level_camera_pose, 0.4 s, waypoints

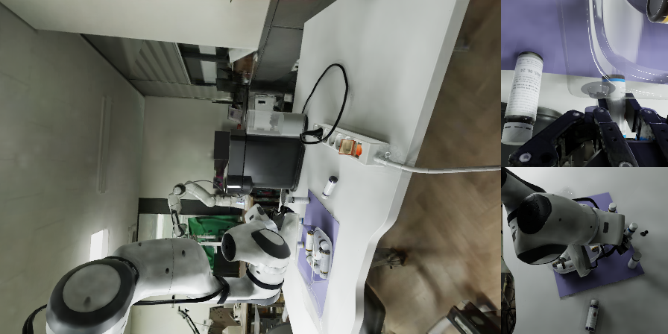R -864 263 212, -59 72 37, -53 -1 -85, 23. Camera 308, -89 10 43, 11 99 0
R284566303441572537447499415023

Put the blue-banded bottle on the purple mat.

R285566302441572536447499415000
